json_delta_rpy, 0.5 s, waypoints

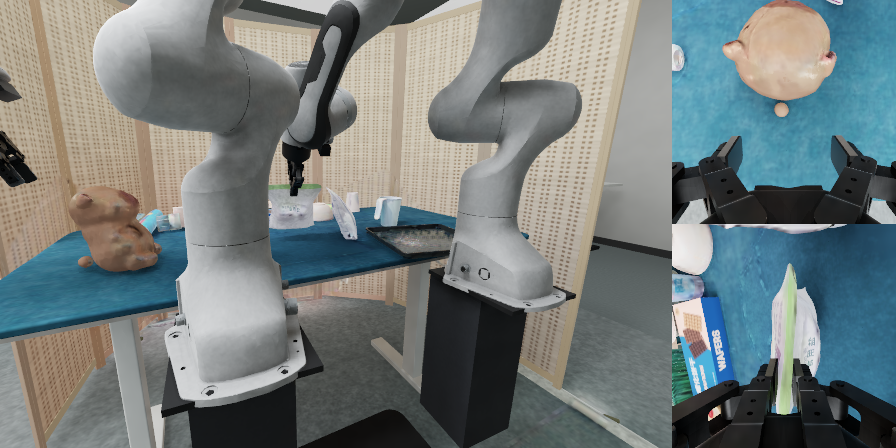R 407 42 159, 50 -6 -86, -86 8 -50, 12. L 336 596 203, 6 -42 -90, -99 -14 0, 70. Camera -437 277 251, 89 -39 -22, -40 -92 1

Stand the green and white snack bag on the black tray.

{"right": {"position": {"x": 15.2, "y": -32.9, "z": 116.2}, "rotation": {"roll": 0.5, "pitch": 0.0, "yaw": 17.7}}, "left": {"position": {"x": -0.2, "y": -0.2, "z": 0.3}}}
